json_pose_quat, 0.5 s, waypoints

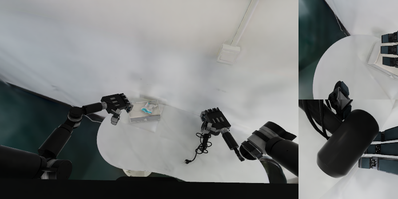R 560 -407 89, -2 -1 -100, -90 44 1, 34, tips -111 -49 141, -122 -126 124, -88 -134 128, -52 -136 121. L 559 209 187, -16 40 -90, 97 -13 -23, 114, tips -111 42 144, -160 173 125, -135 195 128, -108 214 120. Base. Camera 42 0 996, 64 0 -77, 1 -100 2
{"right": {"position": [0.560, -0.407, 0.089], "rotation": [0.008, 0.531, -0.848, -0.002], "gripper": 0.034, "thumb": [-0.111, -0.049, 0.141], "index": [-0.122, -0.126, 0.124], "middle": [-0.088, -0.134, 0.128], "ring": [-0.052, -0.136, 0.121]}, "left": {"position": [0.559, 0.209, 0.187], "rotation": [0.211, -0.749, -0.625, -0.071], "gripper": 0.114, "thumb": [-0.111, 0.042, 0.144], "index": [-0.160, 0.173, 0.125], "middle": [-0.135, 0.195, 0.128], "ring": [-0.108, 0.214, 0.120]}, "base": [0.000, 0.000, 0.000]}

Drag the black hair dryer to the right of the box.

{"right": {"position": [0.595, -0.316, 0.084], "rotation": [0.007, 0.530, -0.848, -0.001], "gripper": 0.032, "middle": [-0.088, -0.135, 0.128], "ring": [-0.052, -0.136, 0.120]}, "left": {"rotation": [0.211, -0.749, -0.625, -0.072]}}
